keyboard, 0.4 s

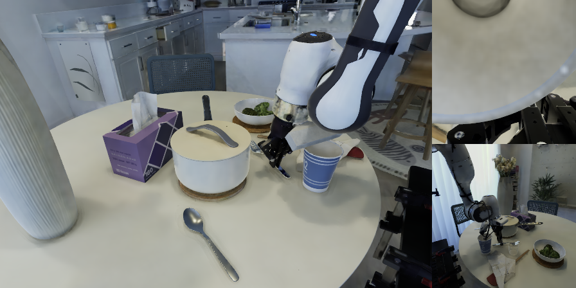R 152 410 582, -9 98 19, -91 0 -41, 12. Camera 435, -2 51 86, 100 3 0

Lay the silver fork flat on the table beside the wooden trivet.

> a3 r80 s10 e5 x12
